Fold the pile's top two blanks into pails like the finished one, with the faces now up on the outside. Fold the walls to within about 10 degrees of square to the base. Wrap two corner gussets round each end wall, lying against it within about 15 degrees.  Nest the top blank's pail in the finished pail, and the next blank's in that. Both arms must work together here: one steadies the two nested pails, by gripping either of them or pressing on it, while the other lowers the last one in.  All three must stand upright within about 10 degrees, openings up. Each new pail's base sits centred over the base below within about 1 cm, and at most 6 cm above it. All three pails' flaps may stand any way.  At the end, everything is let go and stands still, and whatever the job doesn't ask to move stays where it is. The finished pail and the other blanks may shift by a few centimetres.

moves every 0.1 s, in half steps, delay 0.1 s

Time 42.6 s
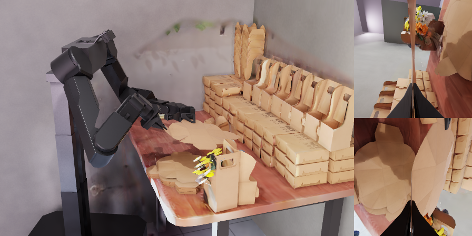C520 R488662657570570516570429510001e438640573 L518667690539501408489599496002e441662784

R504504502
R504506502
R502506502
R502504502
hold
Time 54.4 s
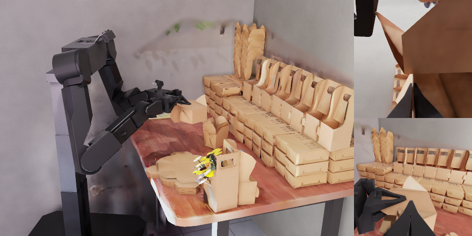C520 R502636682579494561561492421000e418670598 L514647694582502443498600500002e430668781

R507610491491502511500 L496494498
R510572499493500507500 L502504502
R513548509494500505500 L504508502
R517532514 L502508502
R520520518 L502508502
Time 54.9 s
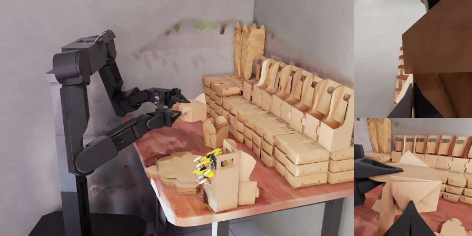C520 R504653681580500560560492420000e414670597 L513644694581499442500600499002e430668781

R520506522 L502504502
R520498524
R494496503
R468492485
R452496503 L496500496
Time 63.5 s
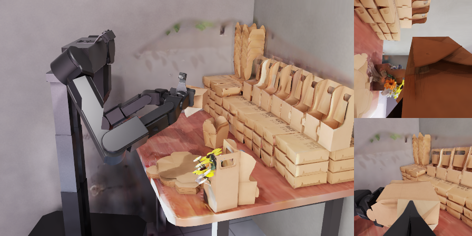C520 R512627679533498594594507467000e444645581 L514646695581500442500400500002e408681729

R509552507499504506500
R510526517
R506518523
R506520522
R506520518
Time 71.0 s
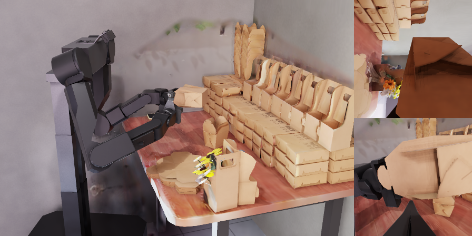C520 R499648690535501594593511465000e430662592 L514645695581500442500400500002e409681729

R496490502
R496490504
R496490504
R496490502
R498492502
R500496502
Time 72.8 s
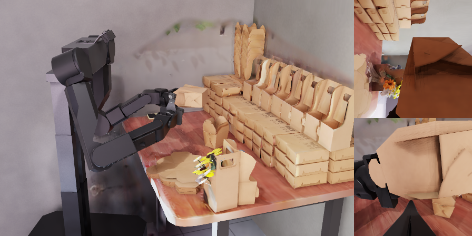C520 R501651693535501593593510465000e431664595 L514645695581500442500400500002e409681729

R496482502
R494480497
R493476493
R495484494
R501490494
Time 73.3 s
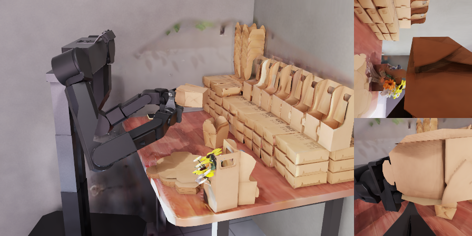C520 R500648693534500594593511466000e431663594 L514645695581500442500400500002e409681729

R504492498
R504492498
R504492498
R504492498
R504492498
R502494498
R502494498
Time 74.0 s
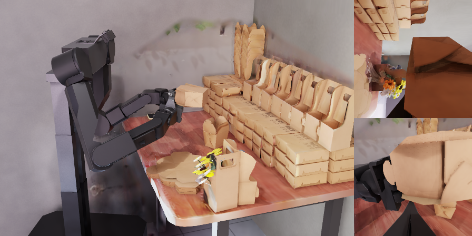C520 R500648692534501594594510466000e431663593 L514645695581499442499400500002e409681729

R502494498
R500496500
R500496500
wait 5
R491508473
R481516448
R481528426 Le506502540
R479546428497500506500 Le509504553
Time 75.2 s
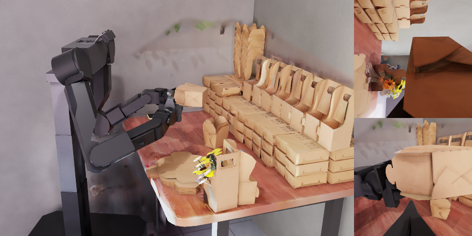C520 R499645685534498594594507466000e429661589 L514644695582499442500400502002e409682730

R479554432497500508500 L498506502508504499499
R489546453497502508500 L501502508
R498552478493506511514 L510496515511500507499e540498562
R498550502495506509508 L516496525524504516499e577492589
R497556508497508508510 L521474530535510509499
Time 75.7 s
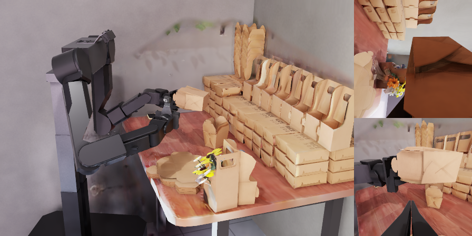C520 R497649674536499593593506464004e422657581 L515649696580510441509400496002e413681738

R497554510497508508500 L523460530531508507499
R500554516497508508509 L518472522531510513499
R500552522499506508507 L521478528533510513499
R502554522499508510511 L523478530531512513499
R504560522497508510508 L523486532532510517499
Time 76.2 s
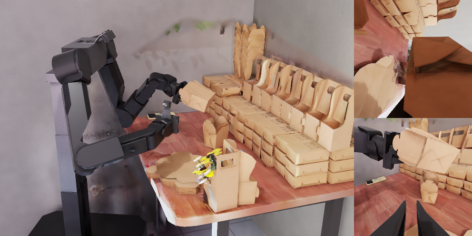C520 R500655675544502590590504456018e420660584 L520646703570540440524409467002e441672759

R503560526497508508512 L526492536534508519499
R507560527497510510508 L528496535534510521499
R505562532497508510513 L530500539532510523499
R504564536497508510509 L530504543531508525499
R508566537497510510514 L531506547529506527499
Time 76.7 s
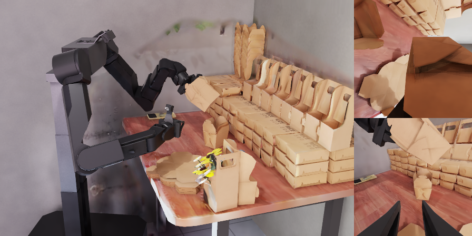C520 R504661678551503586586503449034e419664589 L524644709555563445534423446002e461654774

R504570544497508510510 L531508549529506529499
R507574548497508512514 L534512555529504531499
R507576550497508512510 L529514553528502535499e547416524
R509576553495508511515 L531516553524500538499e539408528
R510578557495508513511 L531518553518502538499
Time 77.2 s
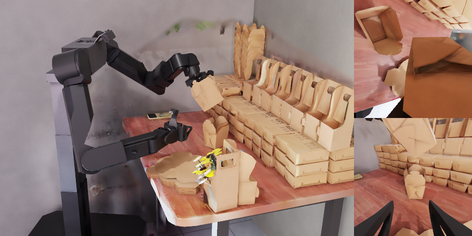C520 R511669683561505579579501439054e421669598 L529644716530583454545445429002e475634782

R512578561497508512516e503530568 L537512567517498534499
R516576565495510511512 L533512567512498537499
R520576564497512510517 L532516563508496537499
R518574563495510511511 L531516565506494540499
R503564550495502513506 L523512554506492523499
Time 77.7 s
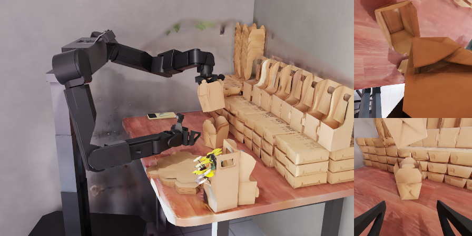C520 R519679692570508571571500429078e424674611 L534646723497591458553465423002e482613786

R503552550497500508511 L523510554506488518499
R510546545494504505510 L512510541498492524499
R511550553495504509507 L519512546500490524499
R495538549499498508500 L516502541501490512499
R494538539497498506510 L511506535501492510499
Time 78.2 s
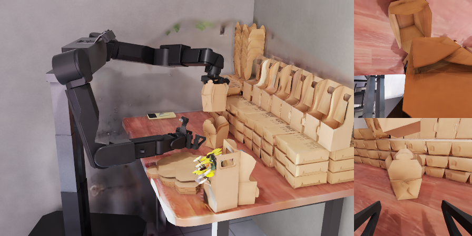C520 R524685699575510566566500425090e427675619 L538648729482588457560475424002e485601785

R493544535495498507509 L505508528499494512499e502466502
R494546541497498508506 L509504531499492512499
R488550543497498510500 L513502533503492508499
R484550544495498511500 L511506527501492508499
R482550542495496511500 L506504522499494510499
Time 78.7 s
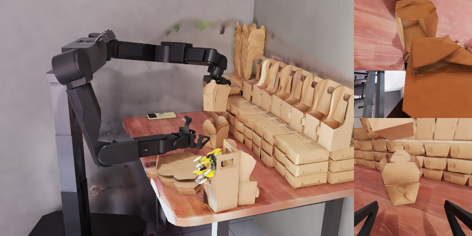C520 R529686700577510563564499423098e430674623 L539649732475585454563479426002e487596783

R482552542497496510500 L506502520499494508499
R482552540497496510500 L508500515501494506499
R475552537495496511500 L503500508e503478494
R473548533495496511500 L502500504
R471546533497494510500 L505500510
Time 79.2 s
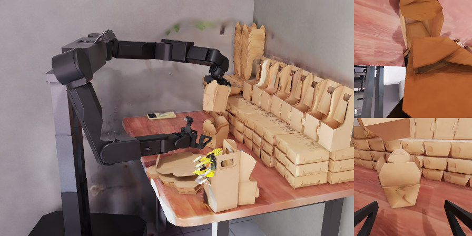C520 R531687702578510562562498422098e432674625 L539650734471582452566481427002e487592782

R471546533497494510500 L505502508
R471546531497494510500 L503502508
R471546533497494510500 L503500506
R472544527497496510500
R477542516497498510500
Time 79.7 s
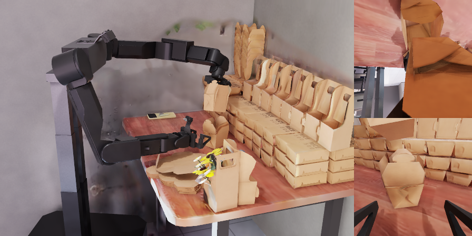C520 R530687705577510563563498423098e432674626 L540650734472583453566482427002e488591782

R479542510497498508500
R479540508499498508500
R481540508499498508500
R482538506499498508500
R482538506497500508500
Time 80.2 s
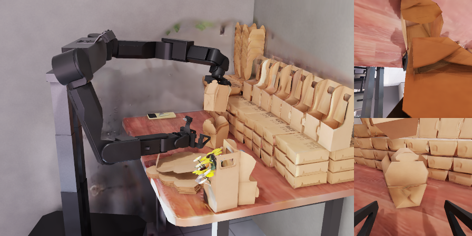C520 R529688705577510563564498423098e432674627 L540650734472583453566482427002e488591782

R482538506497500508500
R482536506499498508500
R480536506499498508500
R482536506499500508500
R482536504499500508500
R482536506499498508500
R482536506499498508500
R482538504497500508500
R488500503497500508500
R490464503499500508500
R492450505
R502450502505500493500
R512454497505500491500
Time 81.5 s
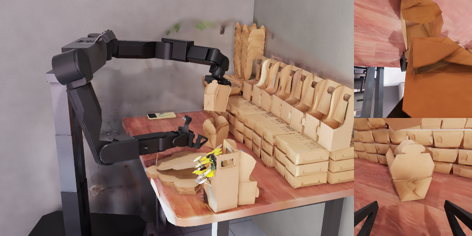C520 R526690707575518563564501424098e430675627 L540650734472583453566481428002e488591782

R512456497505500491500
R514456495505502491500
R514458495503502492500
R512464497503500494500
R508476495
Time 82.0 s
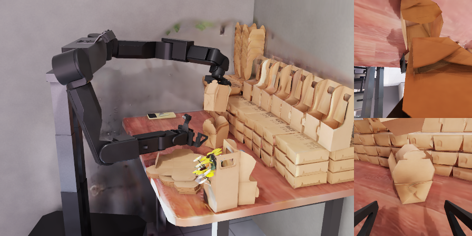C520 R526687707575516564565501424098e431675627 L540650734472583453566481428002e488591782

R509484493
R509488493
R507492493
R504498496
hold
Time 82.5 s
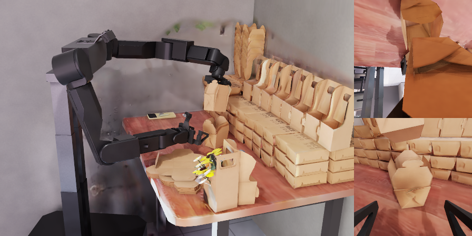C520 R527684707576515564565501424098e432675626 L540650734472583453566481428002e488591782

hold
Re518488478
Re538476458
R494504505494494497500e551466447
R494510497e551464449
R494510501e556458454
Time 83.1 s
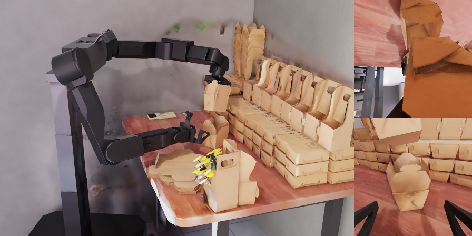C520 R528683707576514564564501423098e438671621 L540650734472583453566481428002e488591782

R494508501e564450456
R499504494e568444457
R499510490e569440461
R499514490e569438469
R499512492e570434475
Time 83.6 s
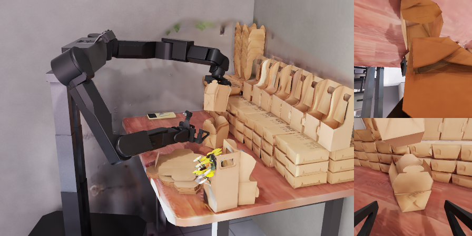C520 R528683708575513565565501424098e449662614 L540650734472583453566481428002e488591782

R501510490e570430481
R503510488e571426487
R501512488496504500500e570426495
R501512488494504501500e568424501
R499510490e565422508
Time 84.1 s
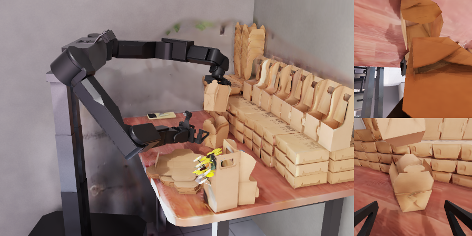C520 R528683708575513565565501424098e462649612 L540650734472583453566481428002e488591782

R503506486e564420514
R504508483e547438511
R505510485
R503510488
R503508490
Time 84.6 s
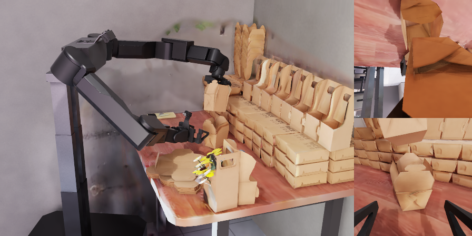C520 R527683708575514564565500424098e471640613 L540650734472583453566481428002e488591782

R505500493
R506496497
hold
hold
hold
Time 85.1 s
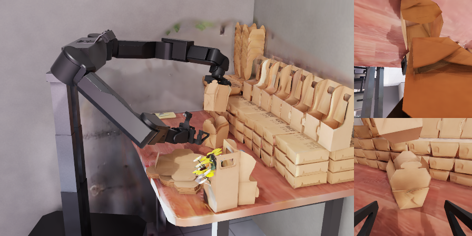C520 R528684706576515563564500423098e472638613 L540650734472583453566481428002e488591782

hold
R500496504
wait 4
R513526511500492500500
R524550522500486500500
R537554506496496500500
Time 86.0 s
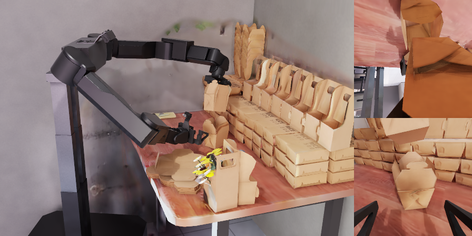C520 R528685709572513568568502427098e473637615 L540650734472583453566481428002e488591782

R539556506496496500500
R532560515498490500500
R531556511494496499500
R532540515
R524528520
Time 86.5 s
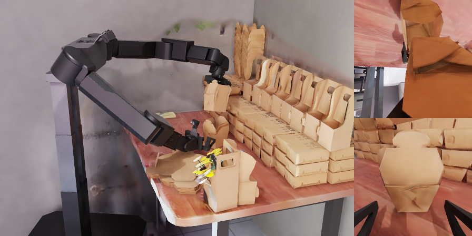C520 R535694712567513573573500432098e475638625 L540650735472583453566481428002e488591782

R522522524
R514518525
R514518515
R509516505
R507516505
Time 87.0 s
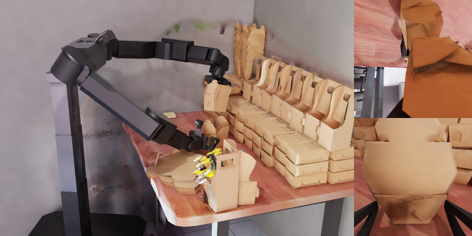C520 R540696717567513573573499432098e476638634 L540650735472583453566481428002e488591782

R505516510
R506514516
R501512514
R501512506500500504475
R498514500500502504475
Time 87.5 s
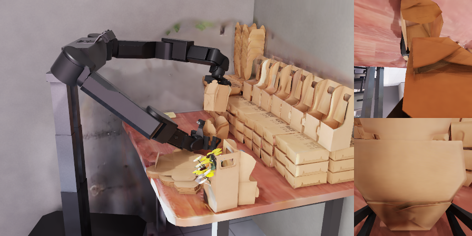C520 R542697719567514573574499432093e476638637 L540650735472583453566481428002e488591782

R500512498500502502485
R498510500500502502494
R498512500500502502494
R494512503500502502494
R494512503500508502504
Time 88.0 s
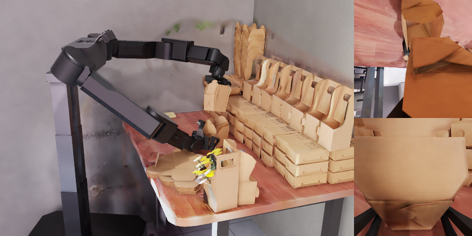C520 R542697719567513573574499432079e476639637 L540650735472583453566481428002e488591782

R490512503500514502500
R486510505500516504500
R484508506500516504500
R485508508500508504500
R487508507
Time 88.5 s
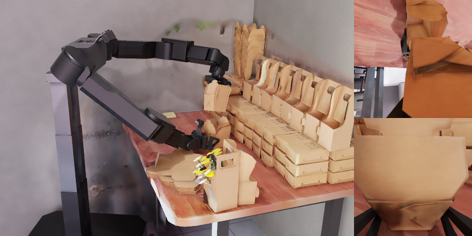C520 R543697719576513563564498423079e474641638 L540650735472583453566481428002e488591782

R488508505
R488510505
R488510505
R488510505
R488508505
R488510505
R488510505
R488510505
R488510505
R490508505
R490510505
R492506503 L499508488513500491499
R494502505 L498516478528500483499
R496500502 L490516457530506481499
R498496502 L488514443528508479499
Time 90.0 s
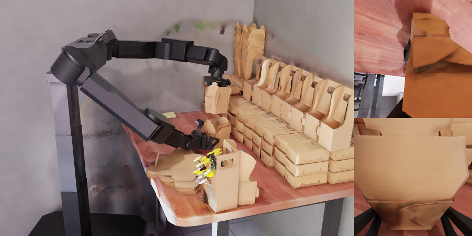C520 R543697719577513563563499423079e474641638 L541652737480592465569488429002e488591782

R498496502 L488518443513512489499
R498496500 L485530453500512498499
R498496500 L490536479
L492530485
R498496500 L494524482
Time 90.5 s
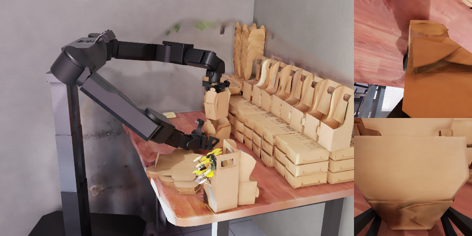C520 R543697719577514563563499423079e474641638 L540657732487596476566490425002e489595779

L498520484
R498496502 L498522484
R502496500 L498522484
R504496498 L498520484
R504496498 L498514482
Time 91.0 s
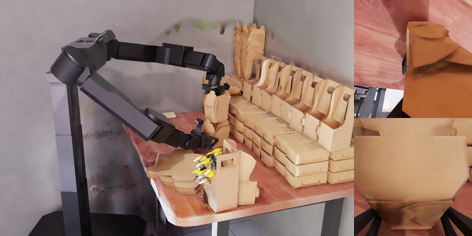C520 R542697720576515564564500423079e474641638 L540660732487596475565490425002e489597779

R504496498 L498510480
R504496498 L498508480
R504498498 L498508480
L496508482
L496508482
L496506484
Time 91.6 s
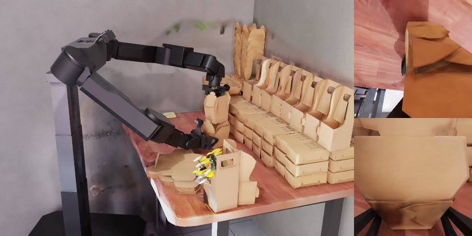C520 R542697720576514564564500423079e474641638 L540661731487596475565490425002e489598779

L499502492
hold
hold
hold
L505508510
L512516519
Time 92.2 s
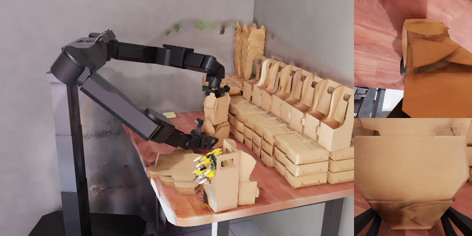C520 R542697720576514564564500423079e474641638 L540662730487596475564489424002e489599778

L517526526
L519532526
L504526504
L490518479
L491508467
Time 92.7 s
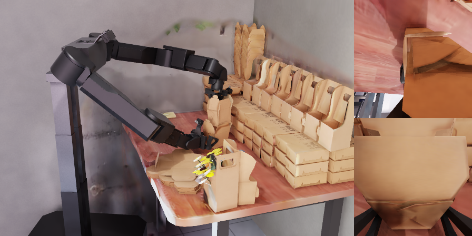C520 R542697720576514564564500423079e474641638 L544666733487596475565489425002e489601777

L497502466
L489498491
L479500516
L473502529
L474502543
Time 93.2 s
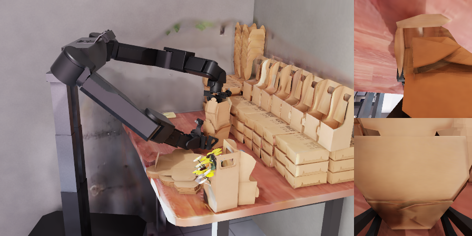C520 R542697720576514564564500423079e474641638 L541667728487596475564489424002e490602776

L483498532
L495500511
L504504498
L506508495
L505508491
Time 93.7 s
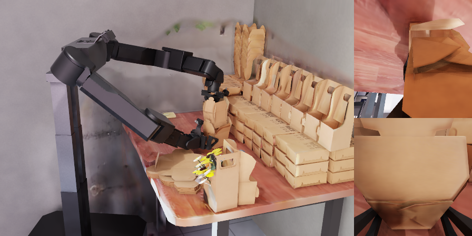C520 R542697720576514564564500423079e474641638 L540668732487596475564489424002e488603780

L503510490
L503512494
L502516498
L500510500
hold
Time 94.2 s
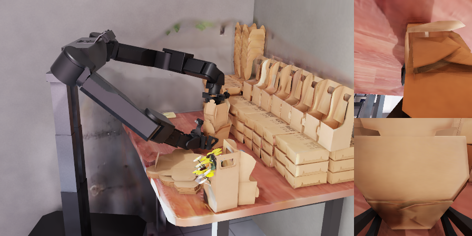C520 R542697720576514564564500423079e474641638 L540671731486596475564489424002e489604778

hold
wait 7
L502508498
L502518500
L498524500
L494532503
